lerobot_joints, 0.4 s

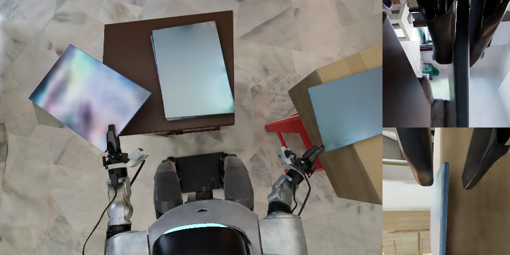R joints 17 -6 -14 32 -55 12 -43, 145 -367 713, 65 -75 -11, -8 7 -99, 29. L joints 25 25 -4 -13 67 5 18, 262 224 833, 100 6 -1, 1 1 100, 12. Camera 148 -16 1570, 13 3 -99, -12 -99 -5
{"right_j1.pos": 16.6, "right_j2.pos": -5.5, "right_j3.pos": -13.7, "right_j4.pos": 31.9, "right_j5.pos": -55.4, "right_j6.pos": 11.9, "right_j7.pos": -43.4, "right_grip.pos": 38, "left_j1.pos": 24.9, "left_j2.pos": 24.7, "left_j3.pos": -4.3, "left_j4.pos": -13.5, "left_j5.pos": 66.7, "left_j6.pos": 5.1, "left_j7.pos": 17.6, "left_grip.pos": 15}

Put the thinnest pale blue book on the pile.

{"right_j1.pos": 6.4, "right_j2.pos": -13.2, "right_j3.pos": -16.7, "right_j4.pos": 45.3, "right_j5.pos": -52.3, "right_j6.pos": 7.7, "right_j7.pos": -41.9, "right_grip.pos": 39, "left_j1.pos": 24.9, "left_j2.pos": 24.7, "left_j3.pos": -4.3, "left_j4.pos": -13.5, "left_j5.pos": 66.7, "left_j6.pos": 5.1, "left_j7.pos": 17.6, "left_grip.pos": 0}
